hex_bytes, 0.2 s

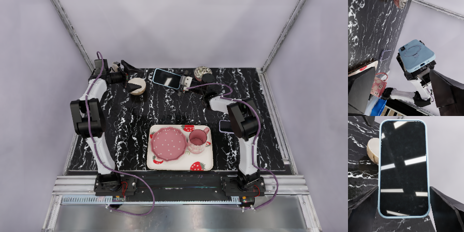R -4 779 659, -93 -1 36, 30 -59 75, 75. L -189 763 666, 81 35 47, 21 -92 33, 88. Camera 976, -1 87 50, 100 1 0

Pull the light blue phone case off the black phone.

78A78A7CE8BA99C5099CC7CA8608E07B66F17F1000
